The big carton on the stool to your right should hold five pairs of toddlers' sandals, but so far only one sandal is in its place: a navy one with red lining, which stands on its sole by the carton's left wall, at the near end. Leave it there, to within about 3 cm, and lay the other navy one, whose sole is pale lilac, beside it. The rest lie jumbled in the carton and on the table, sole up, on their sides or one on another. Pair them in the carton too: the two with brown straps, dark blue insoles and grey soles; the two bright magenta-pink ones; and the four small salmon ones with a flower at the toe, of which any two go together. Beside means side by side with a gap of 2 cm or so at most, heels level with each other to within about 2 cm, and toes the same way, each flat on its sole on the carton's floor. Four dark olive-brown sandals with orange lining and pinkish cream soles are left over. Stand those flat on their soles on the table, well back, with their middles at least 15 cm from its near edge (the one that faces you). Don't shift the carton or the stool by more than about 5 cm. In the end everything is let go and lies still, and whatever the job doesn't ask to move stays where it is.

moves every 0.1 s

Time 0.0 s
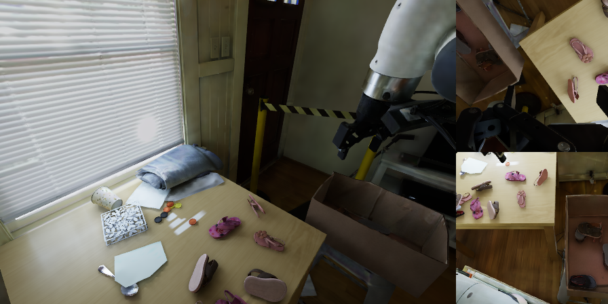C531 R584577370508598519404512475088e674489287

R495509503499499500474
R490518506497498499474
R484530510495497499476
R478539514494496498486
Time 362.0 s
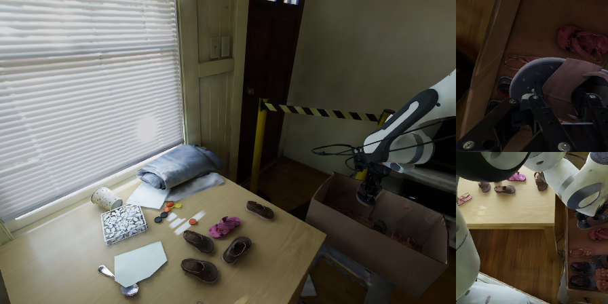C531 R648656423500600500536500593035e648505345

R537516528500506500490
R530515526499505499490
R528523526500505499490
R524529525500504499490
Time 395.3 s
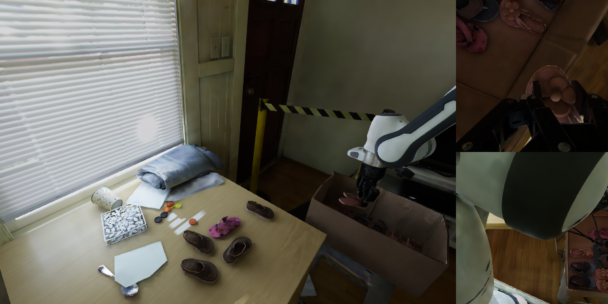C531 R637654411502599489486489402038e669502349

R527511549504480500490
R528517550504479500490
R522517547503482500490
R519526546504482500490
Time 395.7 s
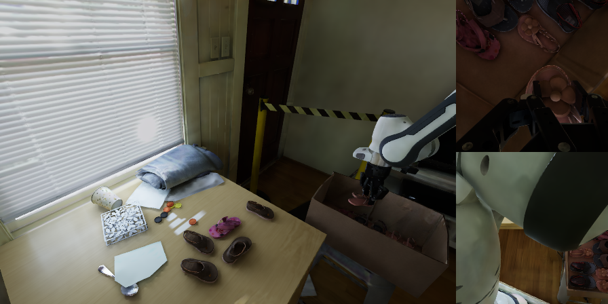C531 R647658417505599489504489401038e673505353

R516533545504482500490
R516540546504481500490e513538540
R509533542505486501490e511533534
R504538540505487502490
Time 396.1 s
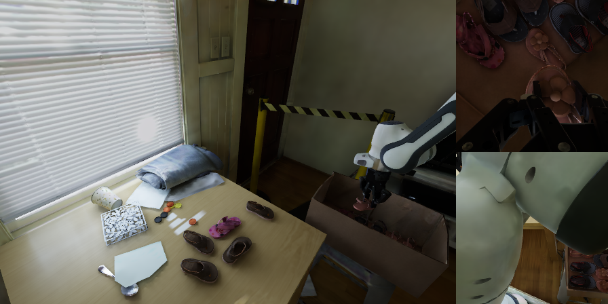C531 R653666420507599489520488403038e675511360

R499543537505486502490
R497550535505484501490
R496543533505487501490
R495546532505487501490
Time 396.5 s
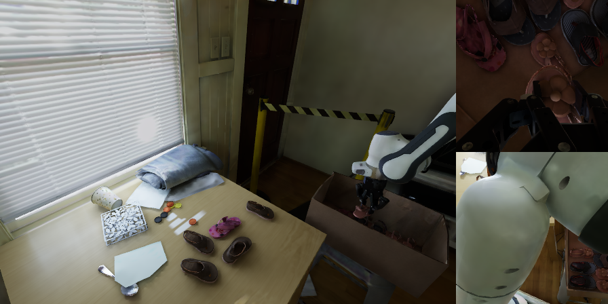C531 R654677421508599490532488406038e677518366

R494545532506487500490
R493544531506487500490
R493538530506489500490
R492534529505490500490
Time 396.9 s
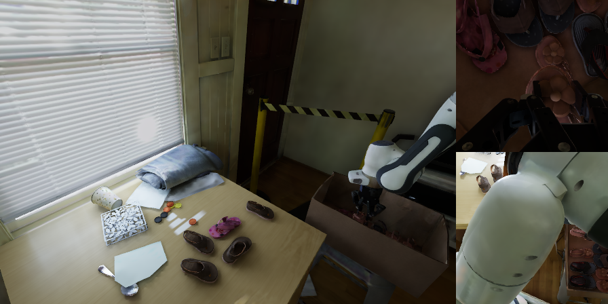C531 R654686422509599490542488410038e676525372

R494530530505491500490
R494527529506492500490
R494524529506493500490
R494522527506494500490
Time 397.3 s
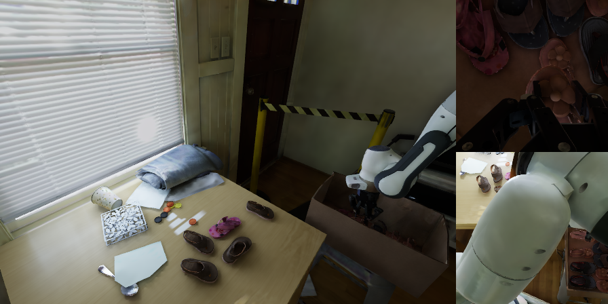C531 R654692423509599491547488412038e675530374

R494519527505495500490
R494518526505495500490
R495518526505495500490
R495519526506495500490
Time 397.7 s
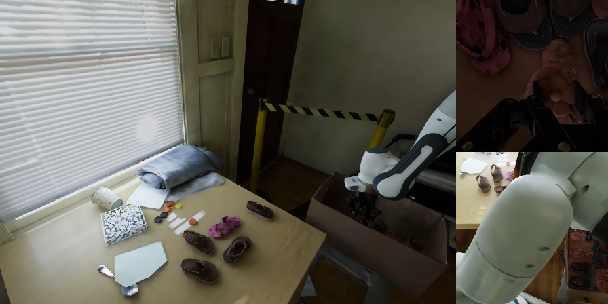C531 R654694423510599491549487414038e674532375

R495518525506495500490
R494515525506496500490
R494513525505497501490
R494510525505497501490
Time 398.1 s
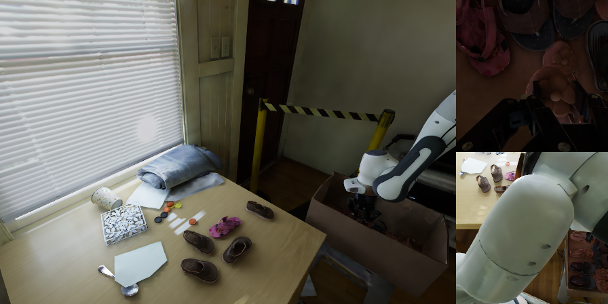C531 R654696423510599491551488415038e674534376

R494510525505497501490
R495509524505498501490
R495509521505498500490
R497507516504499500490
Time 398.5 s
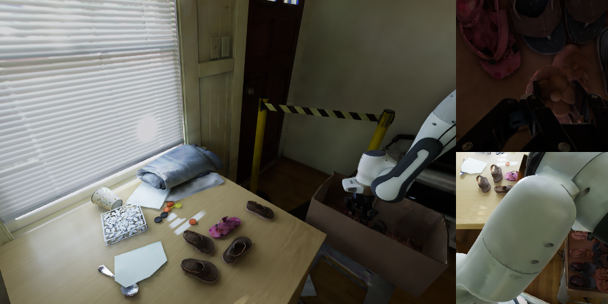C531 R653698427509599495553491416038e674536377

R498504511
R499500506
R500498502
R501497500
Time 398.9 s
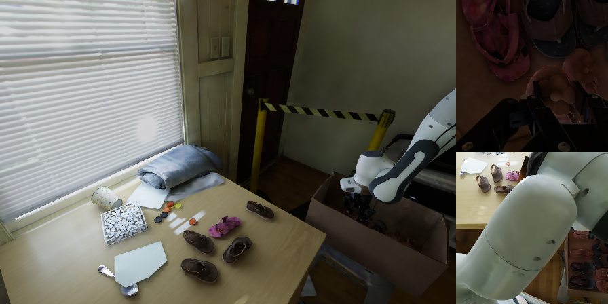C531 R652699430509600497553492416038e673538378

R501497498
R501497498
R500497498
R500497498
